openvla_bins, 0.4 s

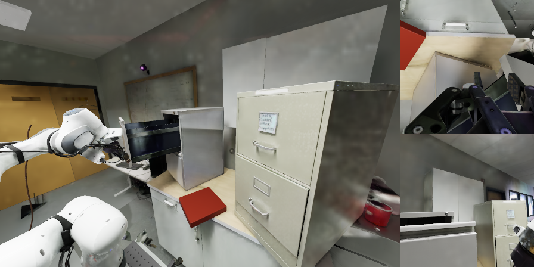R -427 150 736, 16 68 72, -89 -21 40, 40. Camera 730, -5 -97 -23

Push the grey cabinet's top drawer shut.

92 126 140 142 136 108 115
